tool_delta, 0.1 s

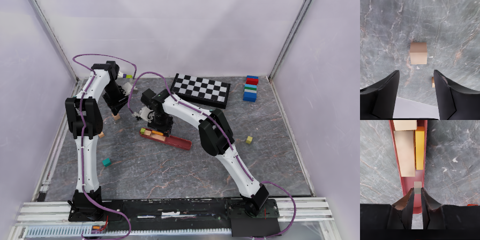R -61 857 519, -13 99 6, 33 -1 95, 11. L -326 841 647, 6 100 5, 58 1 -82, 53. Camera 906, 0 82 57, 100 0 0

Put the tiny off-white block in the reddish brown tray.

R499504508500501501493 L500500500500500500499
